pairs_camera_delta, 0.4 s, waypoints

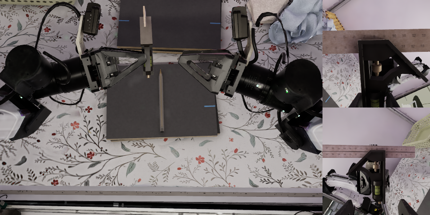R 47 -86 698, -94 -35 0, 9 -23 97, 58. L -38 -86 708, 97 -24 -3, 3 23 -97, 27. Camera 875, -1 -30 -95

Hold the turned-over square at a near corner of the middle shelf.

R: position x=-20 y=+11 z=+1 rotation rx=+0.7 ry=-1.7 rz=-2.9 grip=+1 | L: position x=+6 y=-2 z=-14 rotation rx=+2.0 ry=+1.2 rz=+0.3 grip=-27
